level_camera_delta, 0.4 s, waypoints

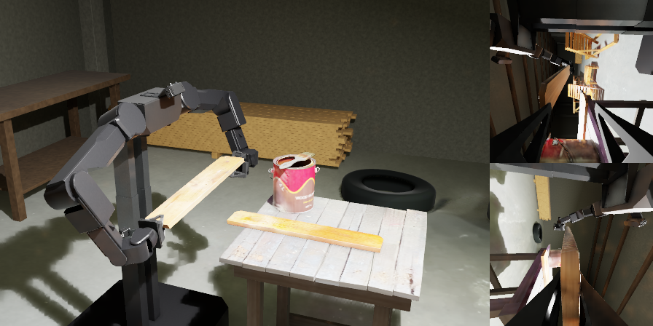R -279 761 1534, 27 -13 95, -9 -99 -11, 20. L -56 792 2099, -52 0 -85, -2 100 1, 68. Base. Camera 888, 0 34 94, 100 0 0

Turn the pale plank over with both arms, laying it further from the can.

R502511501495495503480 L500499500500500500501 B500500500
